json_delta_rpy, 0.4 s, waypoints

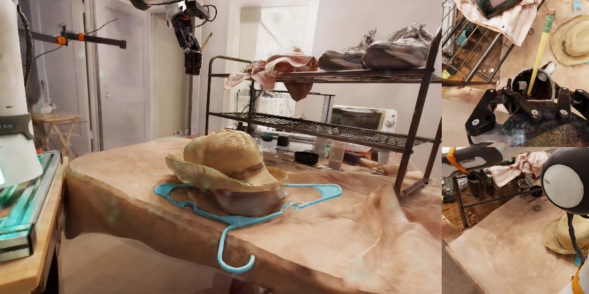R 554 271 362, 30 -33 -90, -74 -67 0, 74. Camera 188 -662 245, 47 85 -23, 88 -46 7

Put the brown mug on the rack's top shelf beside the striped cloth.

{"arm": {"position": {"x": 58.0, "y": -1.2, "z": 54.1}, "rotation": {"roll": -0.4, "pitch": -0.4, "yaw": 24.5}, "grip": 0.39}}
